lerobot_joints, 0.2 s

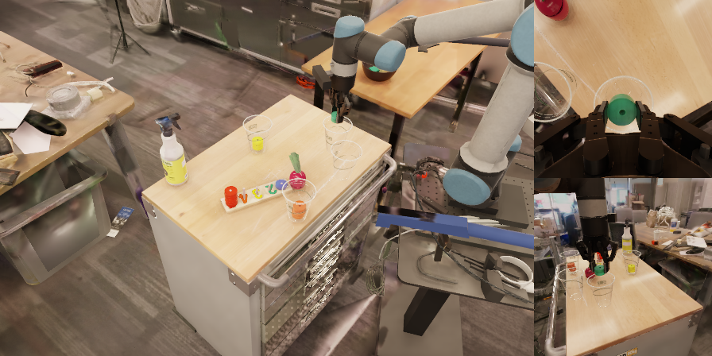R joints -205 -92 120 -118 -90 -55, 447 -57 150, -1 0 -100, 51 -86 0, 34. Camera 356 1050 964, 20 -68 -71, -96 -28 0
{"j1.pos": -204.5, "j2.pos": -91.9, "j3.pos": 120.2, "j4.pos": -118.1, "j5.pos": -90.2, "j6.pos": -55.2, "grip.pos": 40}

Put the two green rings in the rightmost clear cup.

{"j1.pos": -205.2, "j2.pos": -92.3, "j3.pos": 120.9, "j4.pos": -118.3, "j5.pos": -90.2, "j6.pos": -56.0, "grip.pos": 28}
